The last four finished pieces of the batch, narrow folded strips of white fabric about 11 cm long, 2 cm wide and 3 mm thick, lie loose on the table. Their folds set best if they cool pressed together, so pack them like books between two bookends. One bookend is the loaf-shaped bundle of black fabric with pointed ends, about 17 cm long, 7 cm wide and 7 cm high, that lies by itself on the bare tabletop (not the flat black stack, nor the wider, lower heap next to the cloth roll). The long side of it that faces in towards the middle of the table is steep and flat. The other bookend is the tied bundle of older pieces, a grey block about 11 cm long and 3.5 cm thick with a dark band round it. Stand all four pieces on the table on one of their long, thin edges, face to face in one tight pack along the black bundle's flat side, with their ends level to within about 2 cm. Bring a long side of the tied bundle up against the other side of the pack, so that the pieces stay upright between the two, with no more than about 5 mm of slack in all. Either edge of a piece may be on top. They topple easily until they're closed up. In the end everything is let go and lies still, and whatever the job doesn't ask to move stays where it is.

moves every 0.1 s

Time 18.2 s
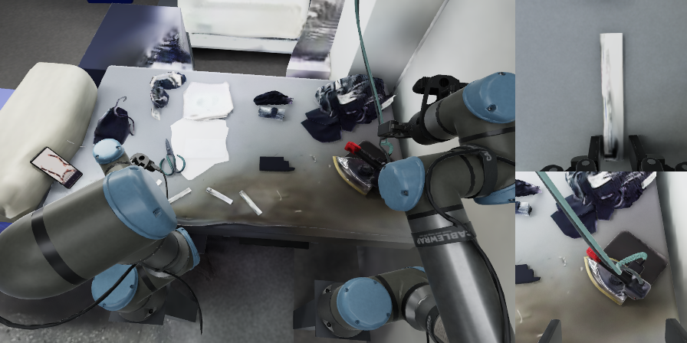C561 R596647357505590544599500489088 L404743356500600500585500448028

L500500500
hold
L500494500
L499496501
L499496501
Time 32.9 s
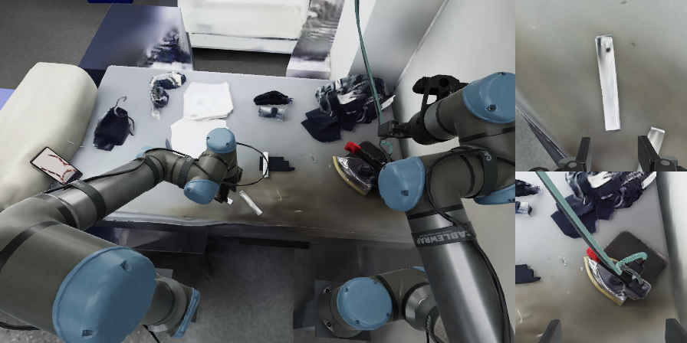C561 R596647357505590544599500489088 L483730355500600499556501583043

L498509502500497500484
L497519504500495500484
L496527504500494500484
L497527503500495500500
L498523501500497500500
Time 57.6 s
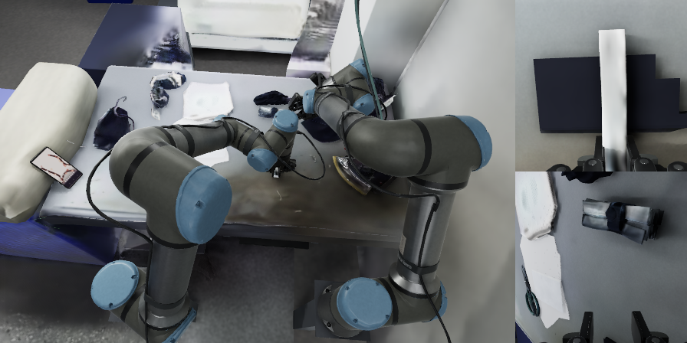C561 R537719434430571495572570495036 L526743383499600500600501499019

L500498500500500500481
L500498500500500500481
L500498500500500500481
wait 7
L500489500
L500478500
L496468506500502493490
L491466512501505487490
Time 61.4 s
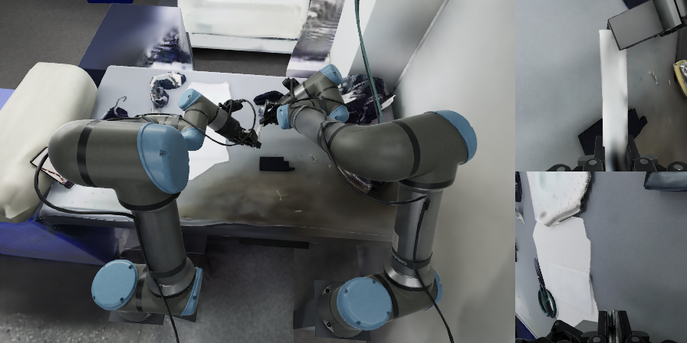C561 R512718425430571495572570495011 L509725404571570495565431468019

R499501501500500500489
R500501501500500500490
R500500501500500500490
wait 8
L500500499499500500515
L500500499499500500515
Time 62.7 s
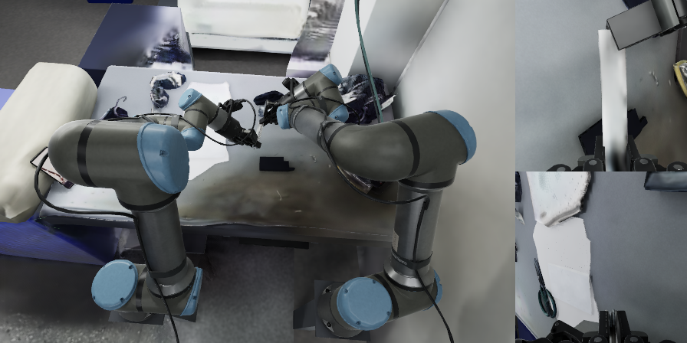C561 R511718426430571495572570495010 L509725404571570495565431468021

L500500499499500500515
L500500500500500500509
hold
hold
L493493501500500500521
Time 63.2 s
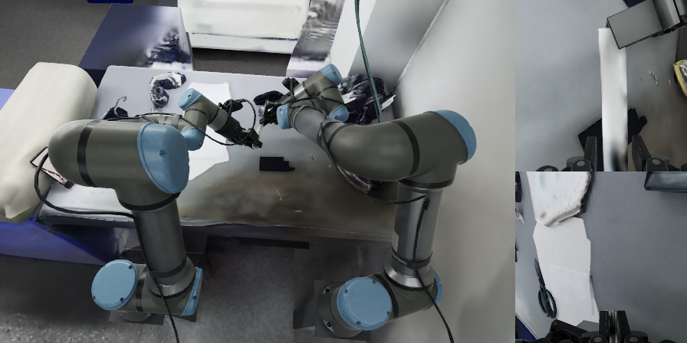C561 R511718426430571495572570495010 L509725404571570494565431469033

L486486502500500500521
R503501504497504499491 L479479503500500500521
R506502508495508498491 L478478503501500500509
R513504517489518496491 L482482503
R518505523486524495491 L486486502
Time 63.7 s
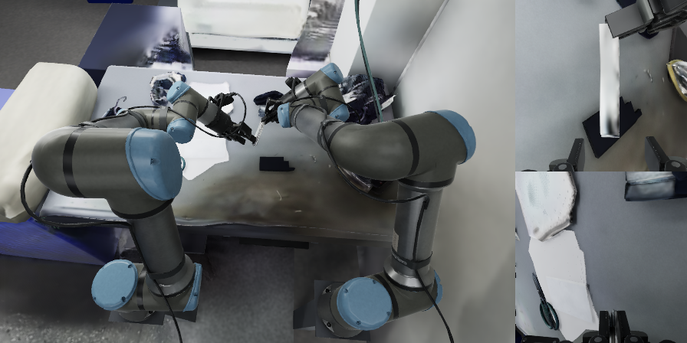C561 R514719430432574498572566479010 L501718404571570495565431469054

R523506528482530494491 L497496506504497503500
R524507529482531494491 L504502511508495505500
R524507530481532493491 L516512521517490512500
R524507531481532493491 L521518528523487516500
R524507530481532493491 L527522533529483520500
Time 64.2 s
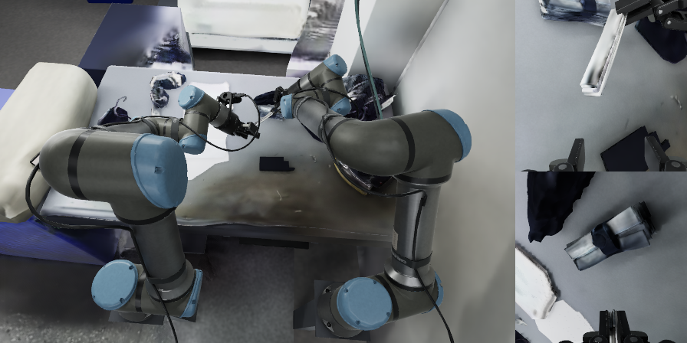C561 R524722444443582507555545430010 L505721413558579520579451465054

R525507530481532494491 L527523535530483521500
R525507529481532494491 L528523535530483521500
R525507530481532493491 L527523536530483521500
R523507528482531493491 L523520534525485517500
R522506528482529494491 L519517532520488514500
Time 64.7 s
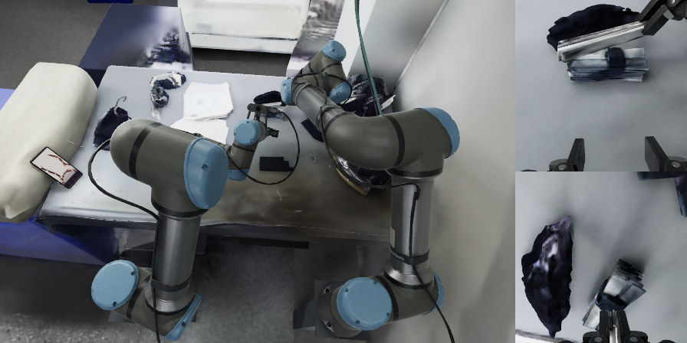C561 R535725458457590508516516403010 L516731429521573565597494475054

R519506522485525495491 L514517533510494507500
R516505519487521496491 L514519535505498503500
R511504512492514497491 L511518535
R508502509494509498491 L509517533
R504501503497504499491 L505512525
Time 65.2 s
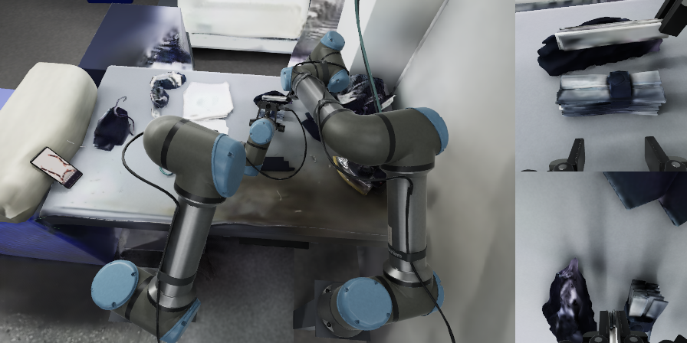C561 R540726465464593504491500400009 L522739444516569570598500478054

L503509518
L502505511
L501504510
L500502506
L499501503
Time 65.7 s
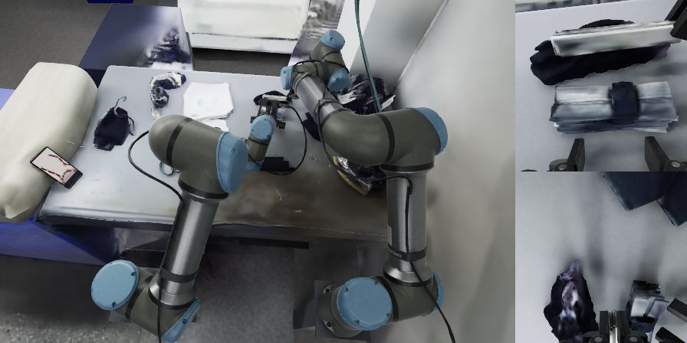C561 R541726465464593503490500401009 L522741449515569570598500478054

hold
hold
R500510499
R500520499
R500529500
R500532500
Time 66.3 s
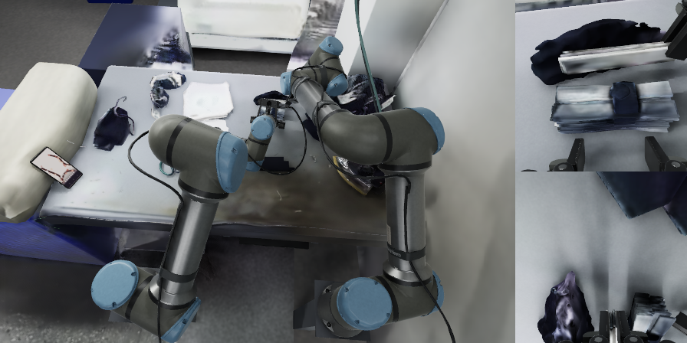C561 R541733465464593503489499401009 L522741449515570570598500479054

R500525501
R500518502
R500510504 L502499504
R500509505 L503498508
R500505505 L503499511
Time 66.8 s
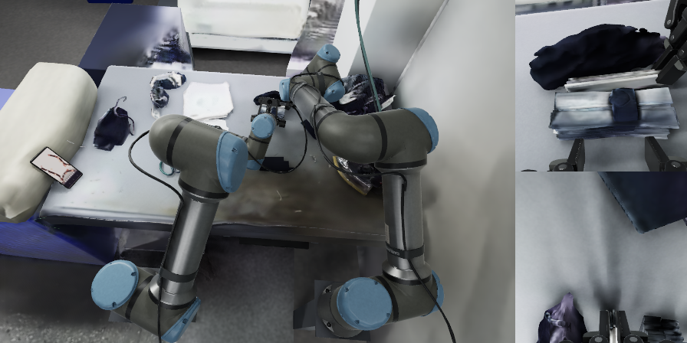C561 R541741466464593503489499401009 L523740451515569570598500479054

R500504504 L502500511
R500501503 L503501511
L503501511
L503502510
L502501510
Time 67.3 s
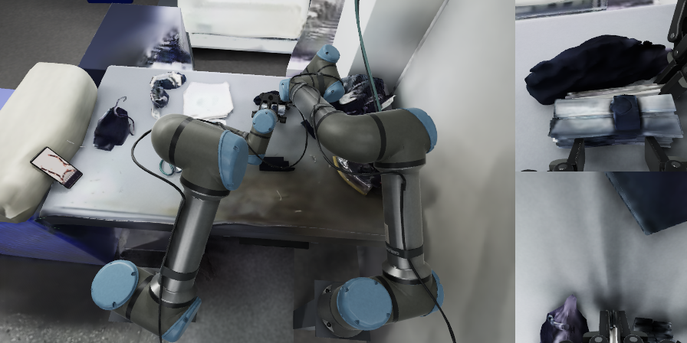C561 R541741466464593503489499401009 L524740456515569570598500479054

L502501506
L501501502
hold
hold
R500500500500500500514
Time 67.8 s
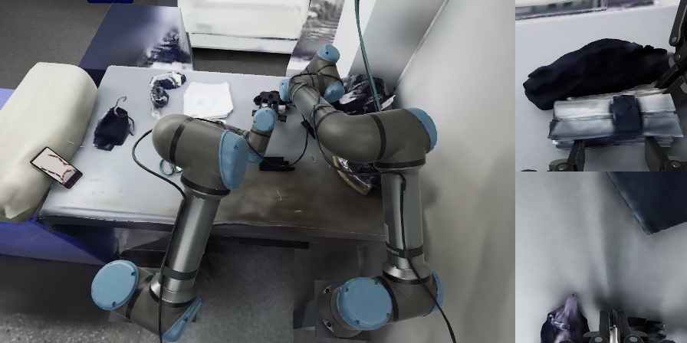C561 R541741467464593503489499401009 L524740457515570570598500479054

R500500500500500500508
R500500500500500500508
hold
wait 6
R505495499
R509489499
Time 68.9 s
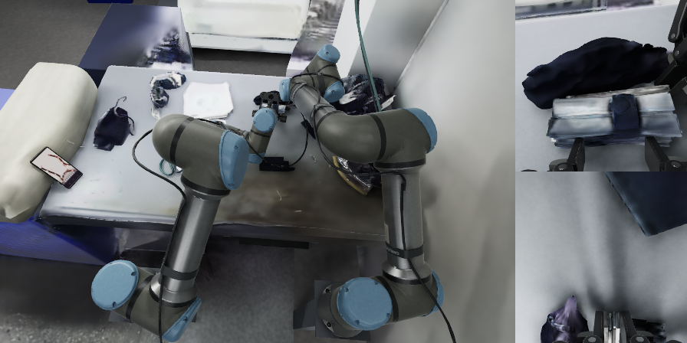C561 R542741466464593503489499401017 L524740457515570570598500479054

R513482498
R512479499
R513465501501500500540
R514453503501500500540
R513447512501500500540
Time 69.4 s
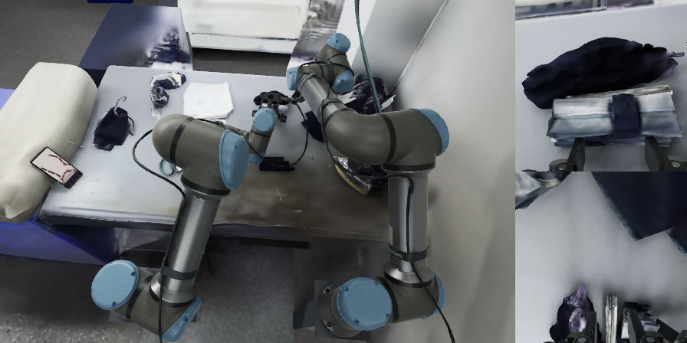C561 R548728467464593503489499401036 L524740457515570570598500479054

R512452519500500500540
R508465519500500500540
R505479513500500500533
R502492505500500500521
R501496503500500500509
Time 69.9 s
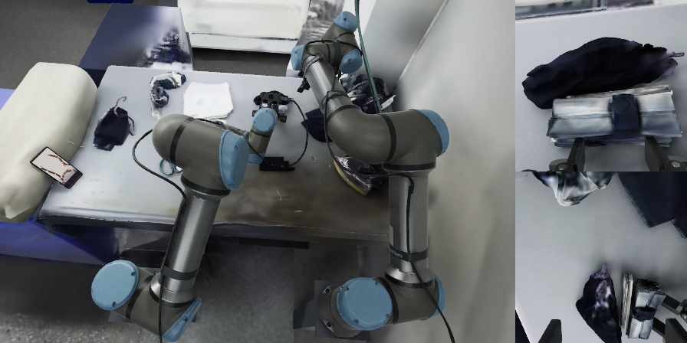C561 R550715473464593504489500401088 L524740457515570570598500479054

hold
hold
hold
hold
L501500503500496500500
L503500505500491500500
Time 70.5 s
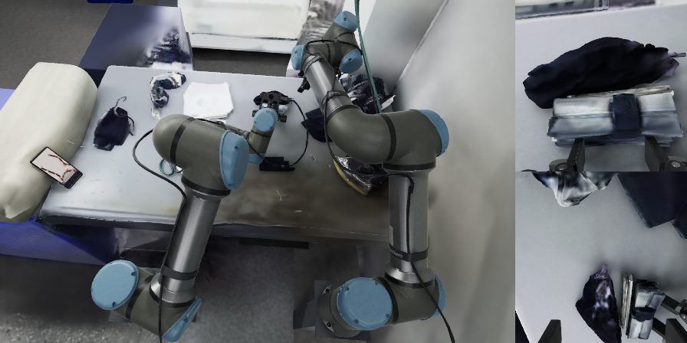C561 R550715473464593503489500401088 L524741457513570571598500481054

L505500507500488500500
L505499507500488500500
L505499507500488500500
L505499506500488500500
L504500505500491500500
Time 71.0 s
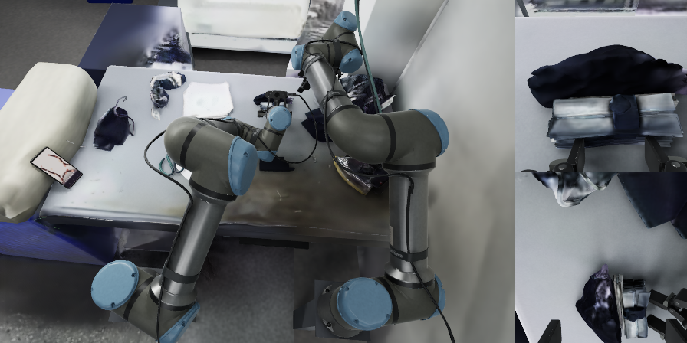C561 R550715473464593503489500401088 L526740460500570572600500500054

L502500505500494500500
L501500505
L500499504
L500499502
hold
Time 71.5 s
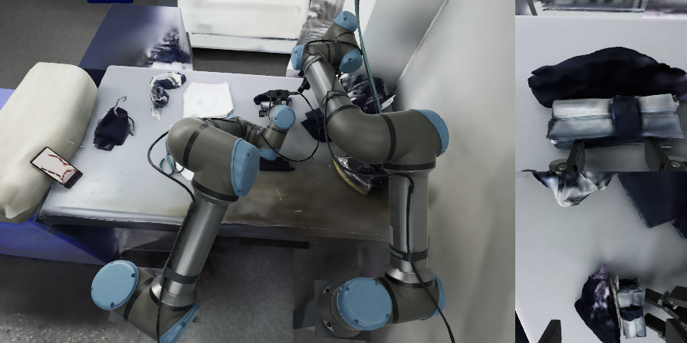C561 R550715473464593503489500401088 L527741461497570572600500504054

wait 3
L500499499
L500500498
L500498494
L501495492
L500483484500500500532
L498473480500500500532
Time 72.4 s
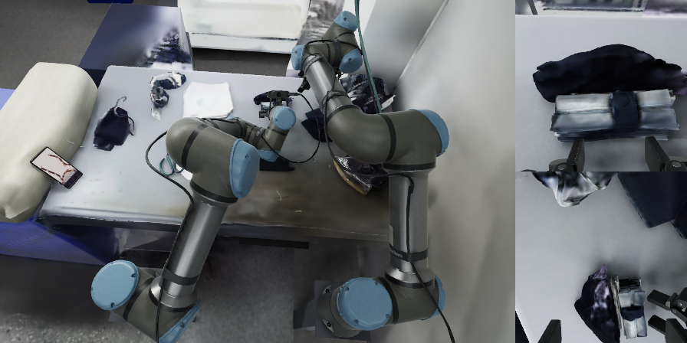C561 R550715473464593503489500401088 L526738458497570571600500504061

L495462475500500500532
L494458476500500500520
L495465481500500500508
L497475487
L499489494
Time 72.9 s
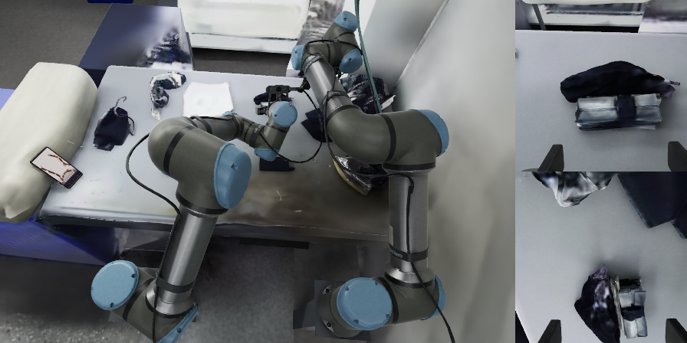C561 R550715473464593503489500401088 L525724450497570571600501504087

L500494497
hold
hold
hold
hold
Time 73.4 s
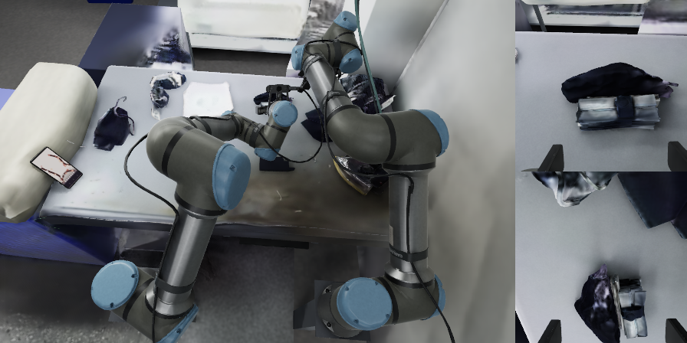C561 R550715473464593503489500401088 L525723449497570571600500504087

hold
hold
hold
hold
hold
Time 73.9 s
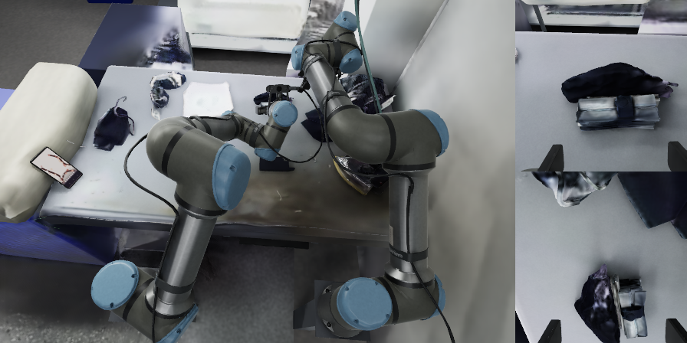C561 R550715473464593503489500401088 L525723449497570571600500504087

hold
hold
hold
hold
hold
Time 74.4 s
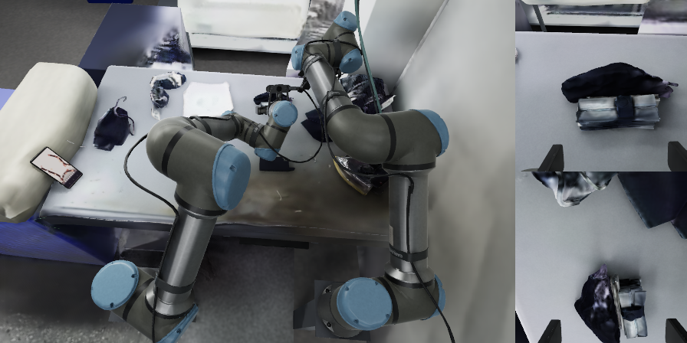C561 R550715473464593503489500401088 L525723449497570571600500504087

done
